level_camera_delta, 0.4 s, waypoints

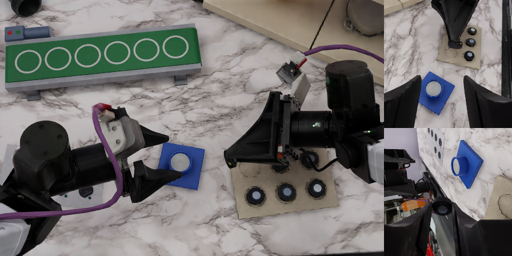R 84 754 245, -91 40 15, 41 91 8, 29. L -27 725 227, 94 16 31, 33 -11 -94, 56. Camera 853, 1 94 35, 100 -1 0

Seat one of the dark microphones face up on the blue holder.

R485474500495502531489 L527486498513514488499
